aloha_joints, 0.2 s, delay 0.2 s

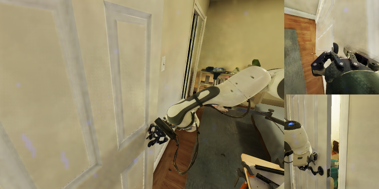R joints -7 25 15 -114 56 168 45, 714 81 153, 52 33 -79, 86 -15 50, 46. Camera 475 636 738, 44 -81 -40, -88 -48 0
[-0.125, 0.442, 0.266, -1.992, 0.981, 2.931, 0.792, 0.52]

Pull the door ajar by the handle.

[-0.158, 0.164, 0.230, -2.205, 0.970, 2.808, 0.826, 0.93]
